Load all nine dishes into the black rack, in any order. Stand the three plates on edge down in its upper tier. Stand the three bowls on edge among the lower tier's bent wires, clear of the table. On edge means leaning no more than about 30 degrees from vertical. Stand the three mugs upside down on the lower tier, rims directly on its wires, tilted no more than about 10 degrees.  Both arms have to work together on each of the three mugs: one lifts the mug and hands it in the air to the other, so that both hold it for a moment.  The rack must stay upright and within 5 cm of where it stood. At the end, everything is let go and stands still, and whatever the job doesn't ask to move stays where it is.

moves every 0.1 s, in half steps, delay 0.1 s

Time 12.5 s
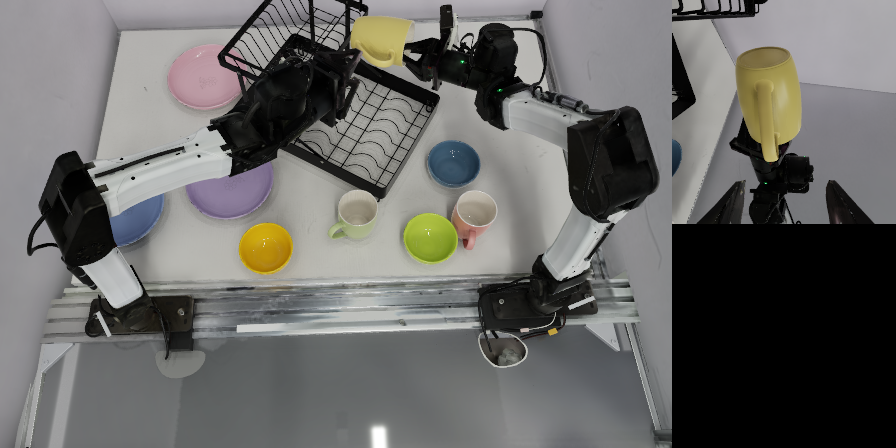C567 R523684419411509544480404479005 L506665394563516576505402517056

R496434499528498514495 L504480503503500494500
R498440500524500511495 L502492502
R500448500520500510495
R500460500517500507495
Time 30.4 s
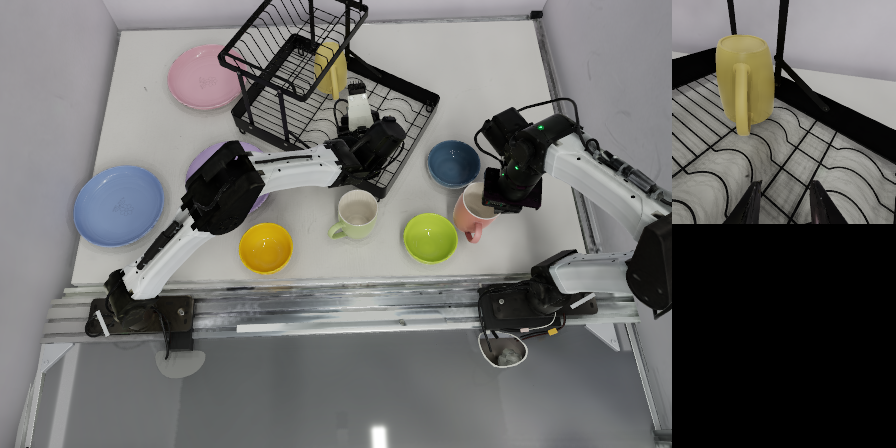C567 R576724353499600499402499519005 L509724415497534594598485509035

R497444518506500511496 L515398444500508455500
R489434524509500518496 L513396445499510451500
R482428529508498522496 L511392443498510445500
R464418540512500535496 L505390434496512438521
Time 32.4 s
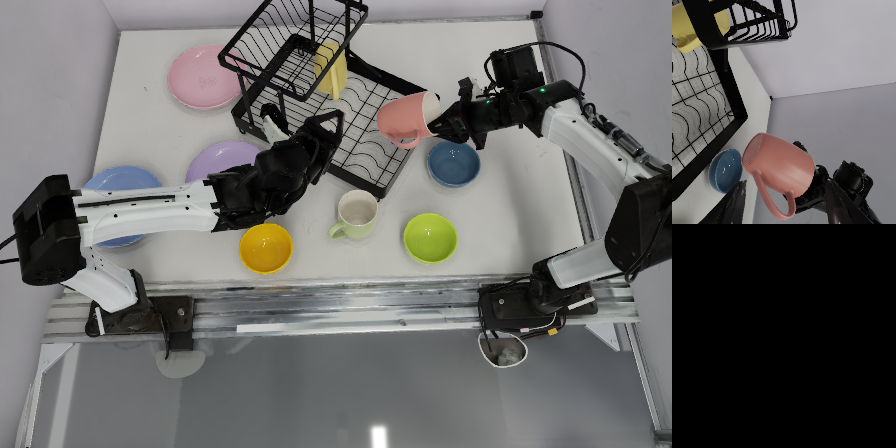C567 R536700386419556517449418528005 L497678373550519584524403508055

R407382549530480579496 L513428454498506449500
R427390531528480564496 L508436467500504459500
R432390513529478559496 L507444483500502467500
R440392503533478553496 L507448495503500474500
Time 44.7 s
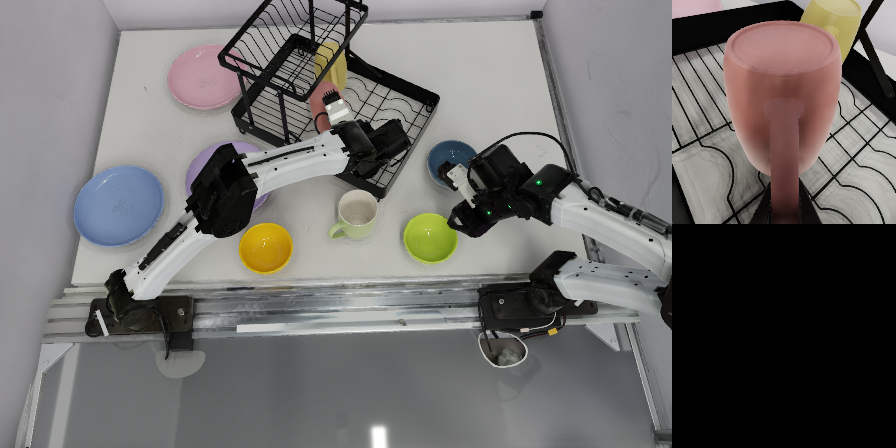C567 R557731351465592519427486434039 L496729406474556579591486540013

L442498515512488533490
L445502512510488532490
L445504512510488532490
L442504513510488531490
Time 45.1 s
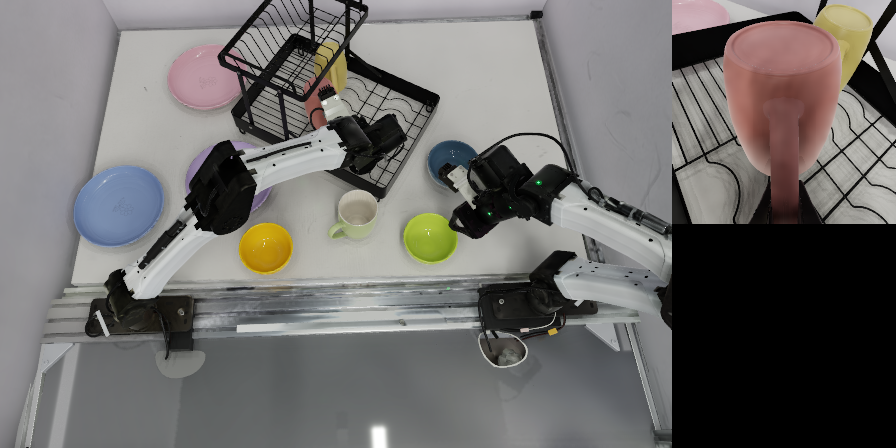C567 R557731350466592518426486434039 L494729408471554579590489541013

L442504513508488530490
L442502513508488530490
L445504512508488530490
L448504508511490529490
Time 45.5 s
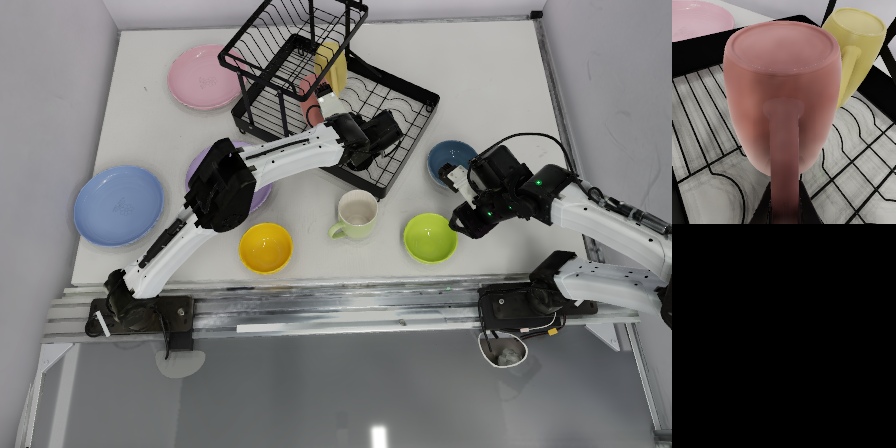C567 R557731350466592518426486434039 L491730411469554578590490543013

L452504505509490528490
L457504502509490526490
L460498498510490524490
L462498499510490524490
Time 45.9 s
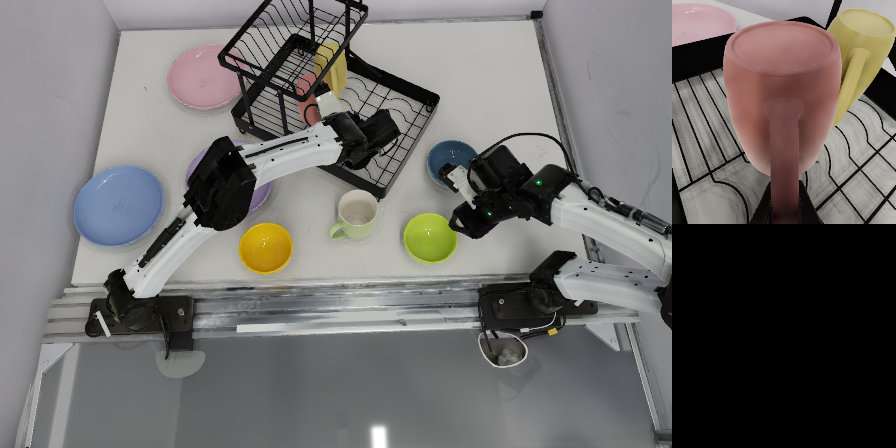C567 R557731350466592518426486434039 L490730411468553578590492543013

L462498499510490524490
L464498499510492524490
L468496498508492520490
L476490499508494514490
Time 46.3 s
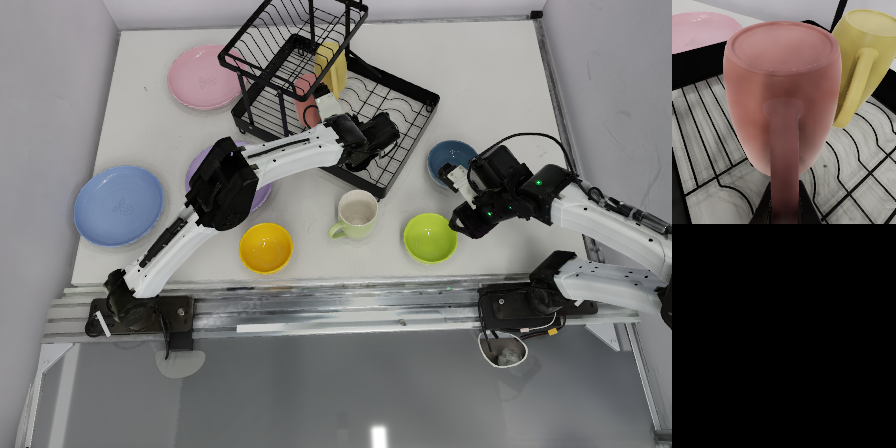C567 R557731350466592518426486434039 L488731411463550579590497544013

L482488501506494509490
L488492500505496507490
L494496501
hold
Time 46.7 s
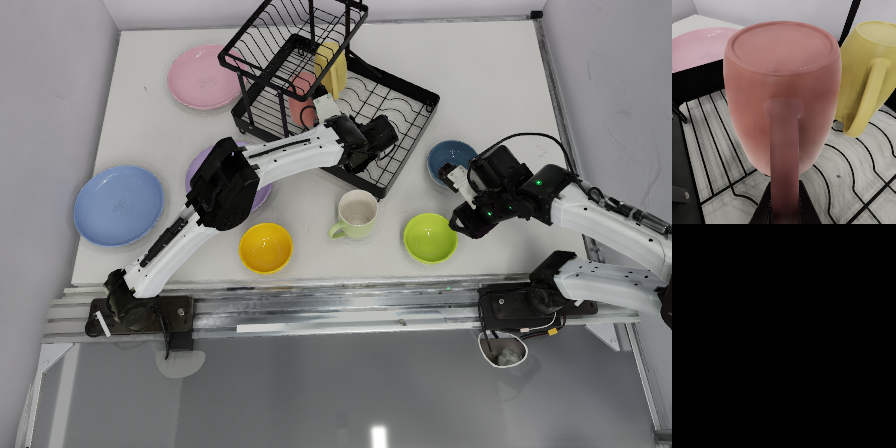C567 R557731350466592518426486434039 L485730411459546579589500546013

L504498501
L506496501
L506496501
L506496501
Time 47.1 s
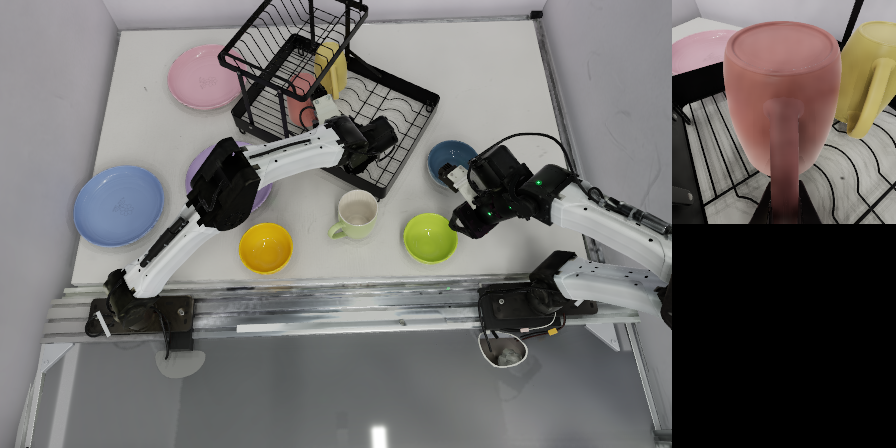C567 R557731350466592518426486434039 L485730411458545579589500546013

L504498501
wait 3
L511500494498502498490
L521500488
L530500481
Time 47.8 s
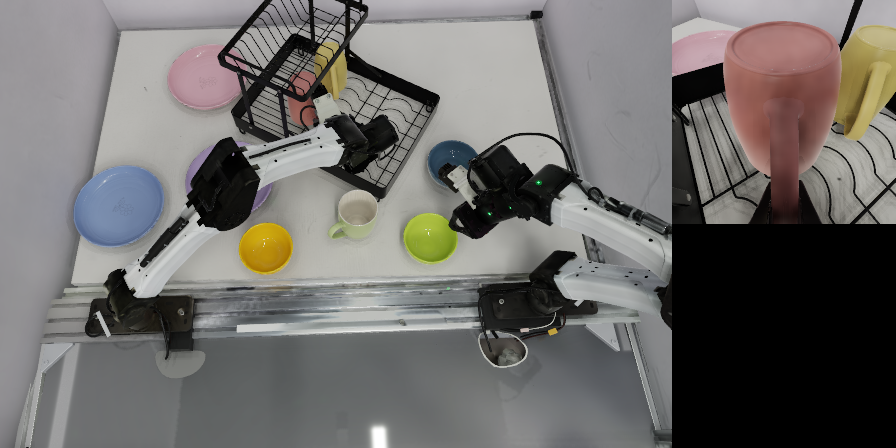C567 R557731350466592518426486434039 L485729412459545579588499547013

L536504472496504499490
R494510501 L518512489493504503490
R489522504 L505516505493504505490
R485534505500498502500 L491516527495504503490
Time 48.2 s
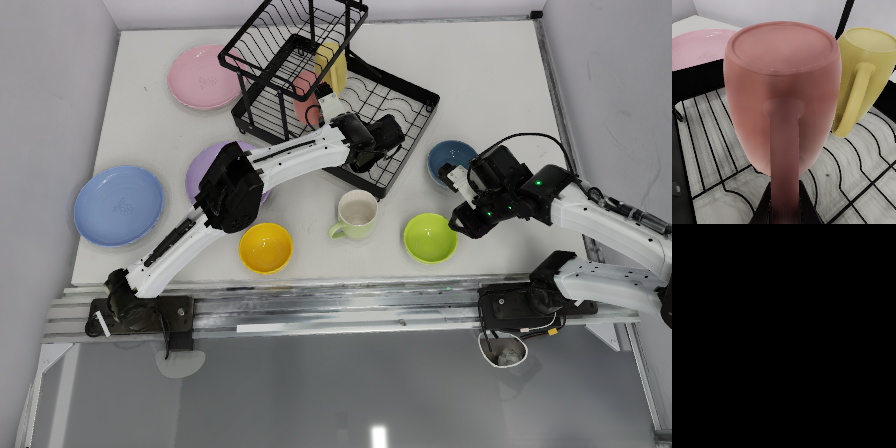C567 R557732350466592518427486433039 L489730411459545579588498547013

R482536509 L484516542496504501490
R479532512 L480516553
R477526512 L477518557
R477518514503500505500 L484514550496504499490
